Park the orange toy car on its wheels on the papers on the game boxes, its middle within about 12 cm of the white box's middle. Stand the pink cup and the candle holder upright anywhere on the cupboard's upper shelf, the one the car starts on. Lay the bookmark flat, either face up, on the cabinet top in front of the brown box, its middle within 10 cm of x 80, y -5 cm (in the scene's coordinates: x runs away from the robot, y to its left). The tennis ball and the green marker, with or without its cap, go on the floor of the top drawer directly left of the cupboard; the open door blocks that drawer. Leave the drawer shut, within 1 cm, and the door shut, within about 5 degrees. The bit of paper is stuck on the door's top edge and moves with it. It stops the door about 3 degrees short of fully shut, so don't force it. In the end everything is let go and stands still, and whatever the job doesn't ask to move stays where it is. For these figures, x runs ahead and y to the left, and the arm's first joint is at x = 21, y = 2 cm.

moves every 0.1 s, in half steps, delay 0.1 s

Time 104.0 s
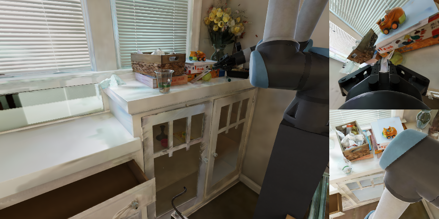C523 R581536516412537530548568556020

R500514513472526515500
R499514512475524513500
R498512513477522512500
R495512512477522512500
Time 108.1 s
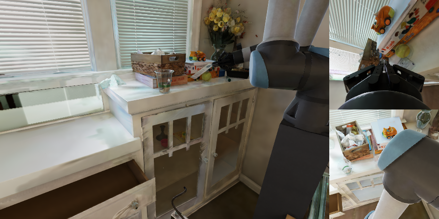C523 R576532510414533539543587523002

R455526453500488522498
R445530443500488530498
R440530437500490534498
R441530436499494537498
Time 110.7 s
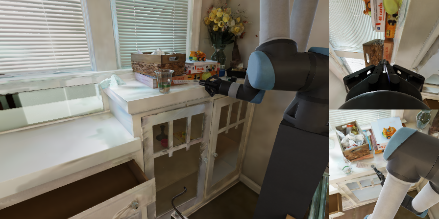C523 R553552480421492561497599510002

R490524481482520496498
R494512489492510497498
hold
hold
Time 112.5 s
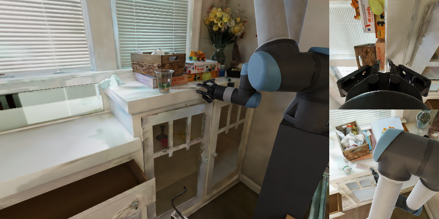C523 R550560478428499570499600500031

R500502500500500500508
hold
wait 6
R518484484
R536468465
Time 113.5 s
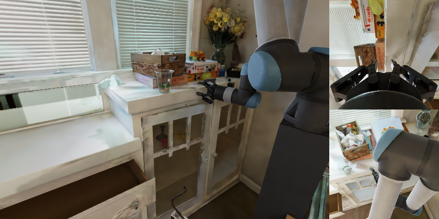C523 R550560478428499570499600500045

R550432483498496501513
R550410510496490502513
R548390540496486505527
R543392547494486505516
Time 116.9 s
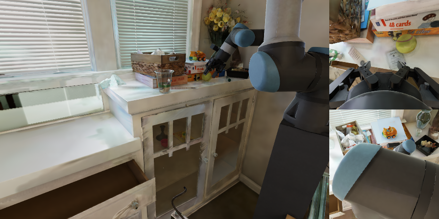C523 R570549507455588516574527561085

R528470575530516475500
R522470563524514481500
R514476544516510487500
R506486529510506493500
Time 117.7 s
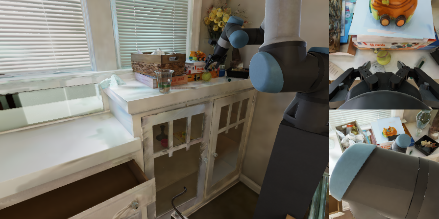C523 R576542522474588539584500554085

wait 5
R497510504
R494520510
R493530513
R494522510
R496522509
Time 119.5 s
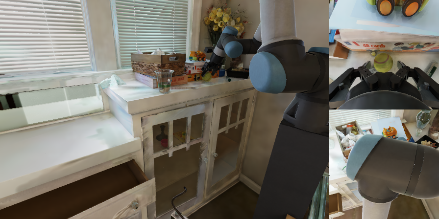C523 R573554528474588539584500555085

R497510504
R499506503500500500460
R501502502500500500460
R500500500500500500460
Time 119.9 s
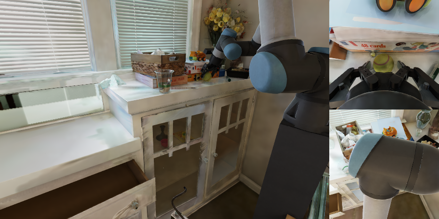C523 R572555529474588539584500555078

R500500500500500500460
R500500500500500500460
R500500500500500500460
R500500500500500500460
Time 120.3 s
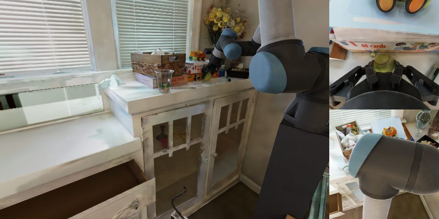C523 R572555529474588539584500555059

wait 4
R517476493
R534452487
R529428460
R511422440499502498490
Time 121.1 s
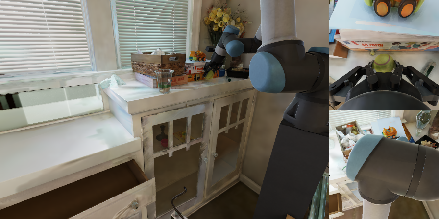C523 R575551527474588539584500555059

R492422421
R484426418496504497490
R478430415
R475430414496504497490
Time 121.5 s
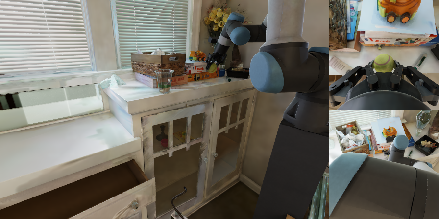C523 R574537514476589538585500553059

R475432414
R472434413496502497490
R482458444
R491480475
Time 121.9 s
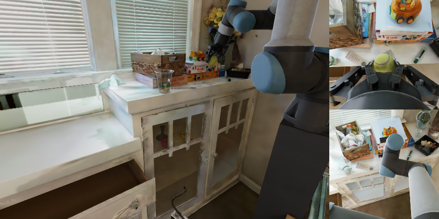C523 R570526499477590536585500552059

hold
hold
R489506492
R461522477498496501490
R419548454496492500490
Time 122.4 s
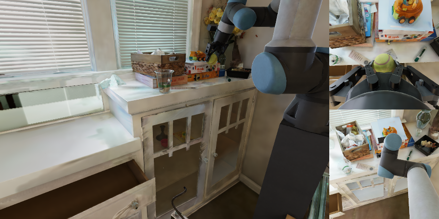C523 R568525496478591536585500552059

R381574424490488498490
R356594393489486497490
R343608361488482495490
R344616331488480495490
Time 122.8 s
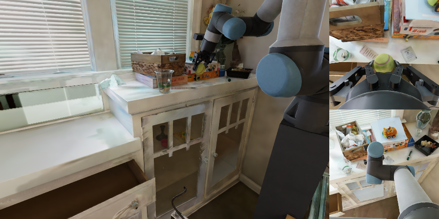C523 R547538482476592530581502558059

R353620306489478492490
R375618288491480491490
R402612283493480490490
R431600290494482489490
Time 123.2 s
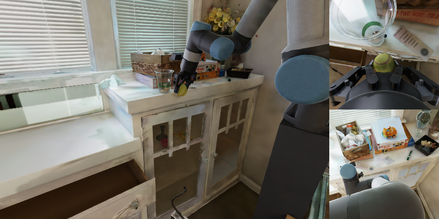C523 R521559446477595521573503568059

R455586307495482491490
R477570336498486492490
R493552375500488496490
R498534422501494497490
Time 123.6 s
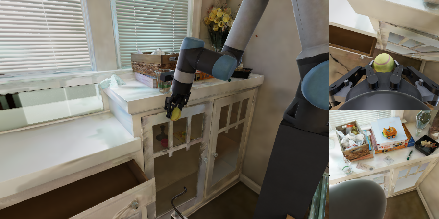C523 R513574413480597516565501576059

R500516466
R500506491
hold
hold
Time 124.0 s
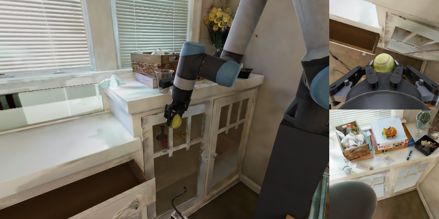C523 R513577406480597516564500577059

hold
R494506501
R471518509
R439536516
R406558522
R381582519499502498490
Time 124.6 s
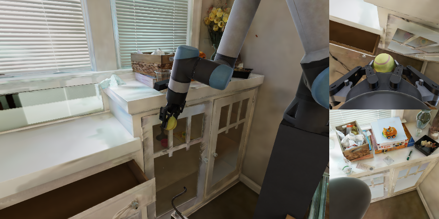C523 R506581408480597516564500577059

R364608517
R355630508
R357652498500502500490
R365668483
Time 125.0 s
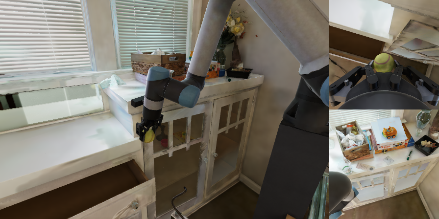C523 R481601411481597516565500576059

R379678471
R395680463499502498490
R416674456
R437660454
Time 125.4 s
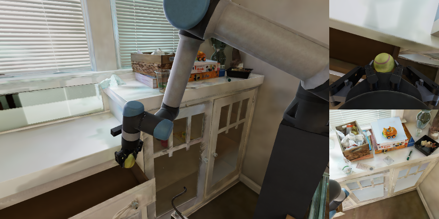C523 R459632406481597516566500575059

R456638455500502500490
R472606465
R486568478
R494530489
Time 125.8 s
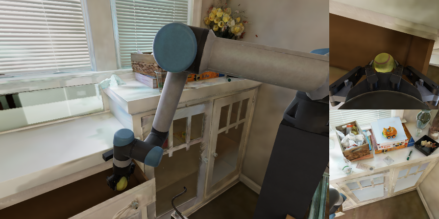C523 R451656399482597517567500574059

R500510496
hold
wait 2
R500508500
R500516500
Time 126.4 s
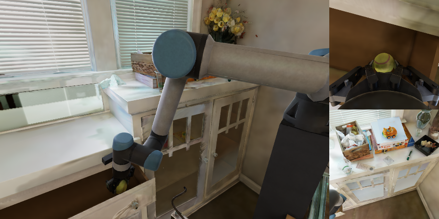C523 R451658398482597516567500574059

R500518500
R500514500
R500508500
R500506500
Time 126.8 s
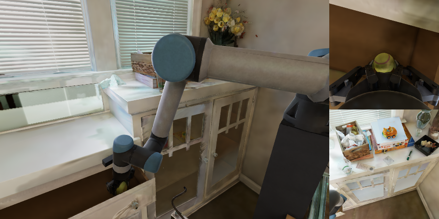C523 R451661398482597516567500574059

R500504500500500500517
R500502500500500500517
R500500500500500500517
R500500500500500500513
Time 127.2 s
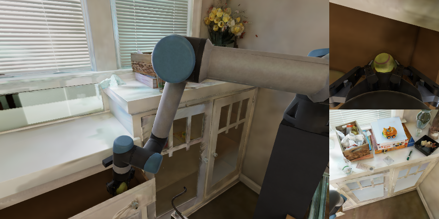C523 R451661398482597516567500574069

hold
hold
hold
hold
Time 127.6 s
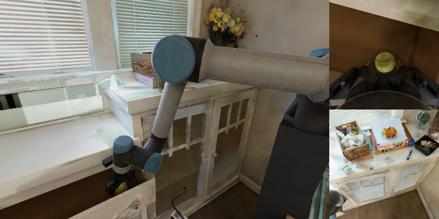C523 R451661398482597516567500574076

hold
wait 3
R500458500
R500416500
R511378499498502501500
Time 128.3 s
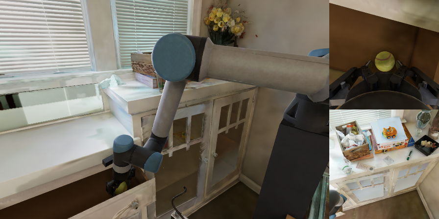C523 R452658398482597516567500574076

R522370500499504503500
R548374506501510502500
R564380518501512502500
R577388530500516500500
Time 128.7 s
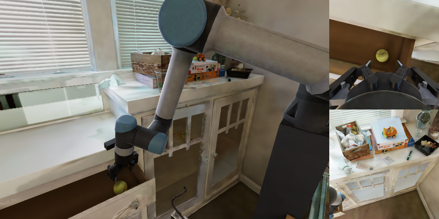C523 R458637398483597517569500572076

R579392538499516503500
R580396544501518502500
R583398547501516502500
R581398548501516502494
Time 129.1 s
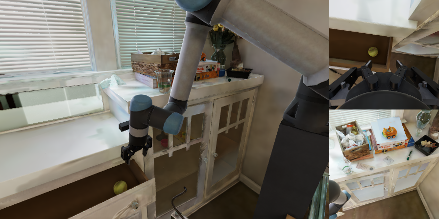C523 R474619403485597518576500565076

R584400548501516502494
R585402550501518502490
R588404551501518502495
R587404554499518503492
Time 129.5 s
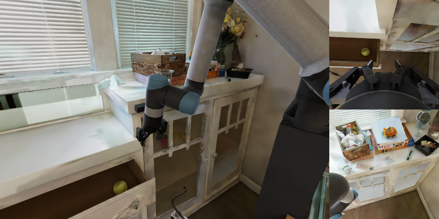C523 R490602411487597520582500557068

R587406554500518500500
R589406553500518500492
R589408553500518500500
R591410554501518502492
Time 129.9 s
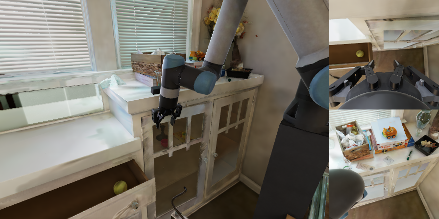C523 R506586420490597521588499547060

R591410554501518502500
R591410554501518502493
R591410554500518500500
R591412554500516500500
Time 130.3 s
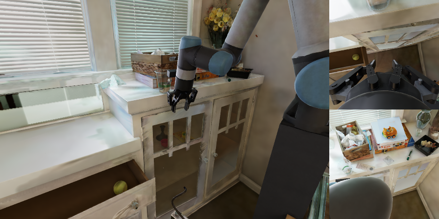C523 R523570430492597522593500537052

R591414554500516500500
R559444535501510502500
R526474516501506502500
hold
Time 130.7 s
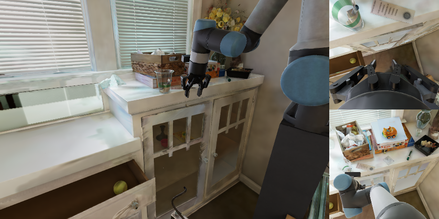C523 R536558438494597523596499529051

hold
hold
R501496515
R508492559498506501500
R522486619500514500500
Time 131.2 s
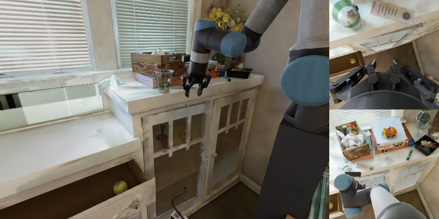C523 R536557439493597523596500529051

R545482680500522500500
R576478722501528502500
R616476751501530502500
R659476760503532501500
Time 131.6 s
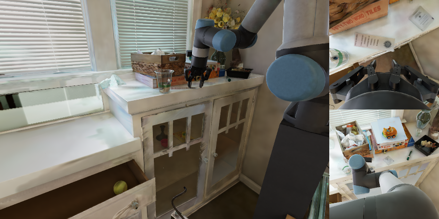C523 R546554472496597524599500515051

R614486666502520499500
R635486655500522500500
R666484657500524500500
R649486638501520502500
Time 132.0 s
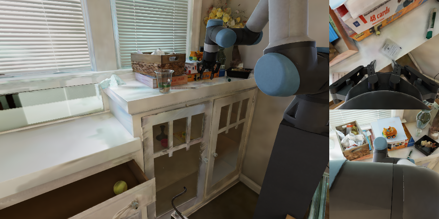C523 R571550506500597525600500500051

R647488608502518499500
R652488596502516499500
R683486607502520499500
R620494561500512500500
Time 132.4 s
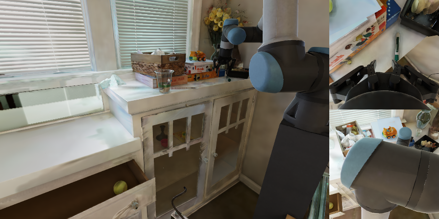C523 R600548529503596526599500487051

R554498526500506500500
R514500506
hold
hold
